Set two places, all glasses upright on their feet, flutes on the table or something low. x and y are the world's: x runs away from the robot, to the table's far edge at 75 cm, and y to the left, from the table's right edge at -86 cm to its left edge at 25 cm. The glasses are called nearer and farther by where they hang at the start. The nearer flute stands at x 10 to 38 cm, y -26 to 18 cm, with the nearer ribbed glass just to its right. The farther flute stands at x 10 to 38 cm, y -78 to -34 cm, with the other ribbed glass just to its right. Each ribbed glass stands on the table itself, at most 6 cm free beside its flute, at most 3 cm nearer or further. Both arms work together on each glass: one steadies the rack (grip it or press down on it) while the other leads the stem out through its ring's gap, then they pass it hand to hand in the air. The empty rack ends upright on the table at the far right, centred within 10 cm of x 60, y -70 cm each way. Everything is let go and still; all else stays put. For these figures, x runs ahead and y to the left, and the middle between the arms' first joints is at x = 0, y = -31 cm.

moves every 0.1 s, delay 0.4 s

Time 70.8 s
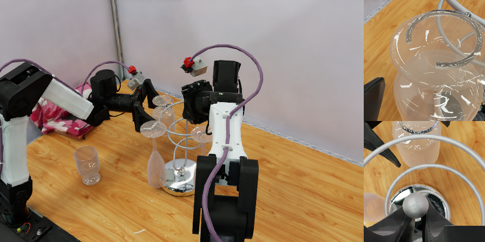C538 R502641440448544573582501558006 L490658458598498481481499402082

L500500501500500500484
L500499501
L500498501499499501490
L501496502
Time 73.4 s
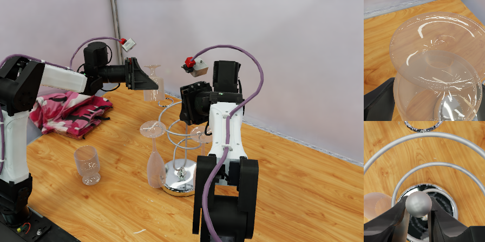C538 R501641438446545571582508557019 L482646489599504514514438423068

R536435492522517492508 L536423459467497486490
R540422491534524494522 L541437456467498488490
R545421492541529496517 L544446453468499490490
R547433492543530500528 L544455450471499491490
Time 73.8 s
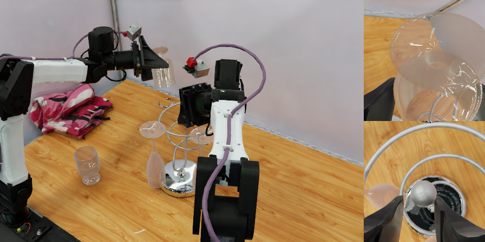C538 R502639433445548569582513556030 L492625481598502520512415449068

R549435495545530502517 L544463451473499493490
R548441498544528503528 L539473456477499494490
R547444497543527505518 L534480462480499496490
R541453499537523505521 L523483474486498496490
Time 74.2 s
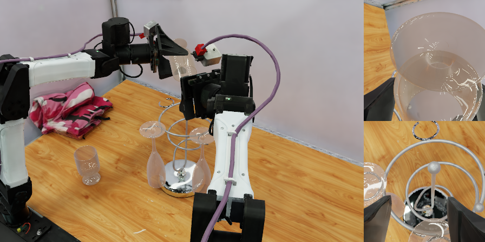C538 R507619424458526587590503543056 L507613464599503515506403477068

R536461500532520505510 L515481482491498495490
R531471503524517502506 L507477492496497493490
R528480503518515500500 L502475498499497492490
R526485503514514498500 L500474501501497492490
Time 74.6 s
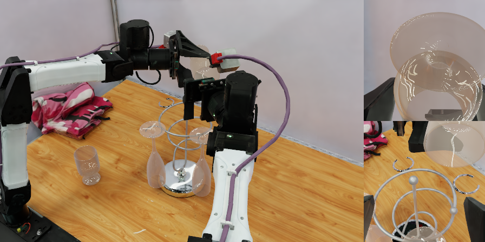C538 R513610420473496596596503527087 L520611448599507510507400498068

R525489503511514496500 L499474502502497492490
R524491503509513496500 L499475501502497492490
R524491503509513495500 L499475501502497492490
R523492502508513495500 L499476500502498493490
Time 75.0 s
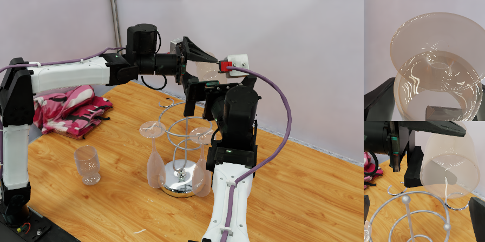C538 R515607421478483596597506524093 L522612445599508510508400503068

R523492502508513495500 L499476500502498493490
R523493502507512495500 L498477499503499493490
R523492502507512494500 L498483499502499494490
R521492502507511495500 L498489499502500496490
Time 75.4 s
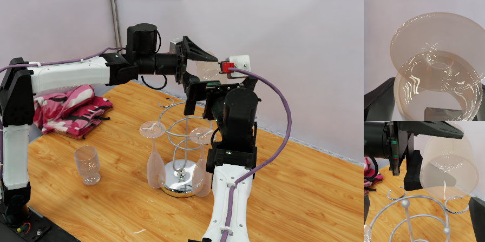C538 R516606421478481596597507523093 L522611446599508511508400504068

R517491502507510495500 L497493499
R511492501505507496500 L497496499
R507494501503504497500 L497498499
R503497501 L497499499
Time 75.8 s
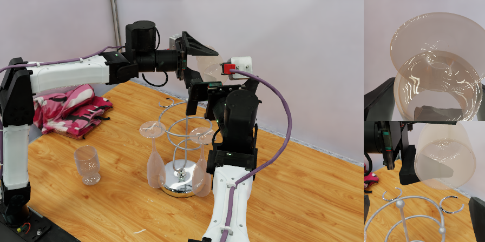C538 R518607421483480596598506519093 L523607446599502513502400502068

L498499499
L498499499
L498499499
L498499499
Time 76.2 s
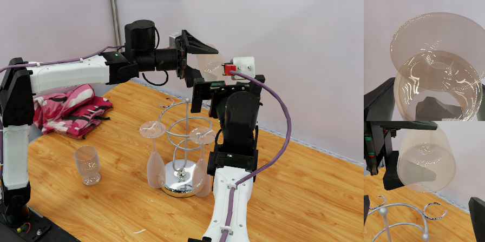C538 R521605421488476596599501512093 L523606446599501513501400502068

L498499499
L498500500
hold
L500503500
L500505501
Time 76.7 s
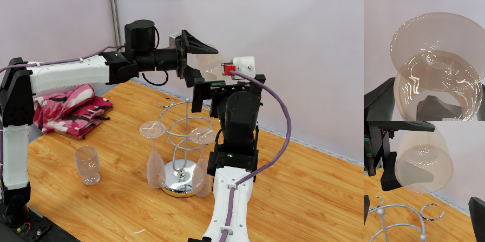C538 R522604421488476596599501512093 L522606446599501513501400502068

L501505501
L500505501
L500505501
L500505501
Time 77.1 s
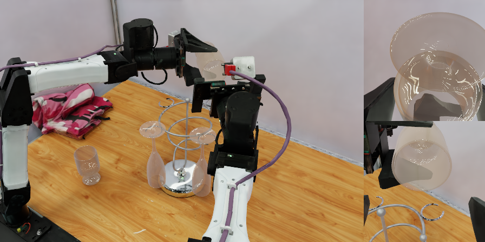C538 R522605421488476596599501512093 L522605446599500513500400501068

R499498500 L500505501
R499498499 L501504501
L500504501
L500502500
L500502500
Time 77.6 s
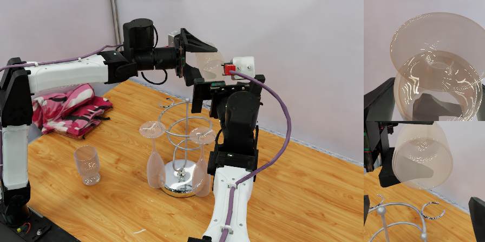C538 R521605421488477596599501513093 L522605446599501513500400501068

L501502500
hold
hold
R501498505501501500500
R502497510
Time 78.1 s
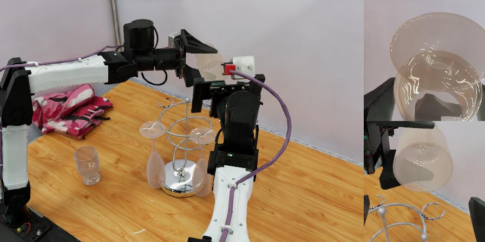C538 R521605421488477596599501513093 L522606446599501513501400502068

R501497521501502500500
R501497530501503500500
R500498537501503500500
R497497539502503499500
R497495535502503499500
R497494531503503499500
R497493522503503498500
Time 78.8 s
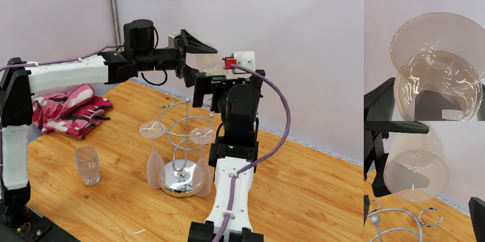C538 R522605429489478597599502512093 L522606446599501513501400502068

R497493515504502498500
R498494508503502498500
R498493504503502497500
R498493502503502497500
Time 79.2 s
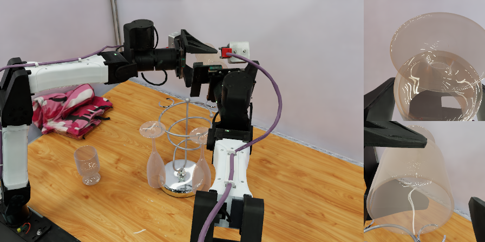C538 R521606440489479597599504512093 L522606446599501513501400502068

R498494502503502497500
R498497502503502498500
R498497502502502498500
R499497502502501498500
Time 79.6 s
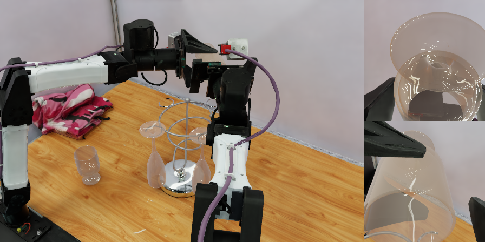C538 R521605441489479597599503512093 L522606446599501513501400502068

hold
hold
hold
hold
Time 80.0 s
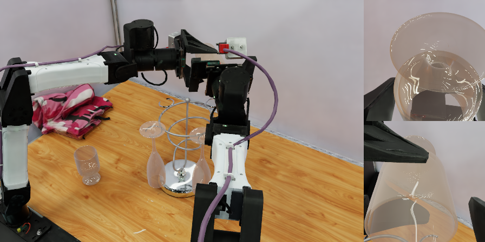C538 R520605441490477597599502511093 L522606446599501513501400502068

hold
hold
hold
hold
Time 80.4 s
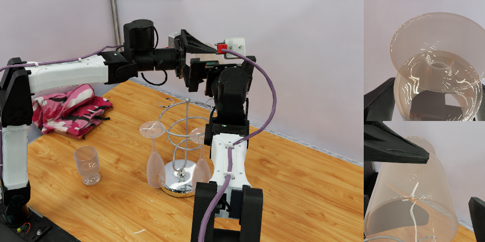C538 R521605442490477597599501510093 L522606446599501513501400502068

hold
R500501500500500500460
R500501499500500500460
R500501500500500500470
R503501500500501501486
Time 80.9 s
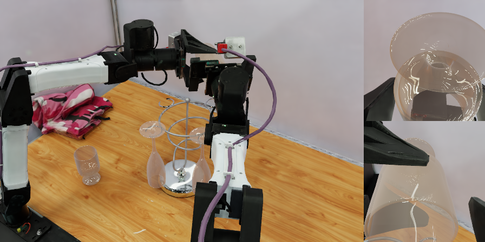C538 R521604442490477597599501510093 L522606446599501513501400502068

R503501500500501501486
R503501500500501501486
R503501500 L499500500500500500526
R503501500 L499499499500500500526
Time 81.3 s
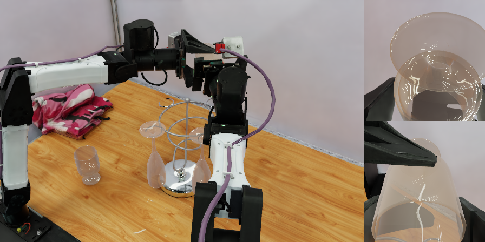C538 R519604442489477597599500512067 L522606446599501513501400502068

R502501500 L493499498500501500523
L486499496
R500498498 L472502495501501502500
R501498498500498500490 L460506492503500504500
R511509496495499501490 L457511493512497510500
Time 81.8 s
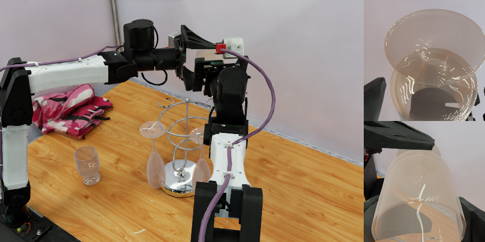C538 R520605442490478597599501510067 L522605446599501513501400502092

R520520495489501502490 L463516493522494515500
R530535482479505504490 L476517490533496517500
R535545469471508506490 L486523491540496518500
R535546453467510508490 L491533493543498521500
